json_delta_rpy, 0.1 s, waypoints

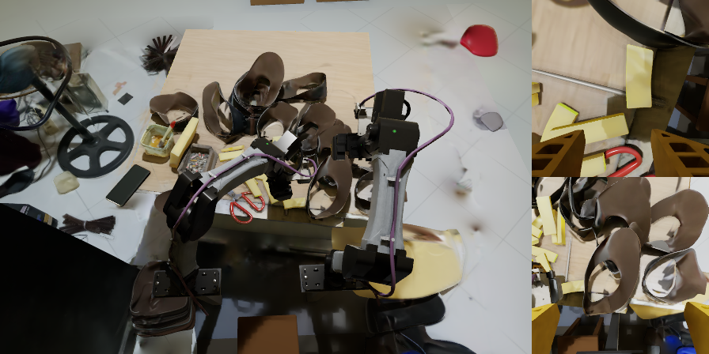R 276 -275 297, 46 1 -89, -2 -100 -2, 93. L 272 -86 91, 2 -25 -97, -99 -13 1, 46. Camera -145 -29 963, 47 0 -88, -4 -100 -2

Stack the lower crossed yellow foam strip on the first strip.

{"right": {"position": {"x": 0.0, "y": 0.1, "z": 0.2}}, "left": {"position": {"x": -5.1, "y": -12.6, "z": -2.8}, "rotation": {"roll": 0.3, "pitch": -0.5, "yaw": 1.9}, "grip": 0.51}}
